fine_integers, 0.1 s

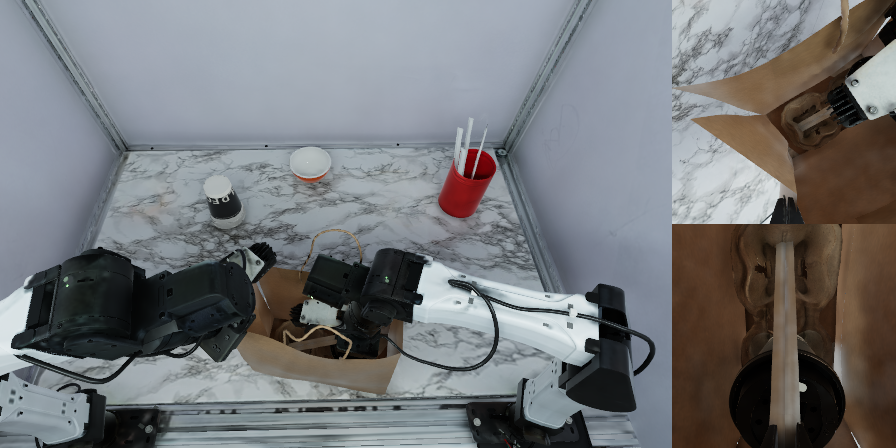R 123 -67 163, 3 17 -99, 98 -19 -1, 10. L 121 96 301, 40 -28 -87, -65 -75 -6, 2. Camera -85 -34 827, 56 -2 -83, -2 -100 1
12290,-6725,16336,-23323,-19228,-1931,1024,12058,9615,30056,27330,-10424,7448,179

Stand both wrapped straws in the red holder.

12101,-7073,17147,-23413,-19294,-1648,900,12059,9615,30056,27322,-10434,7422,0
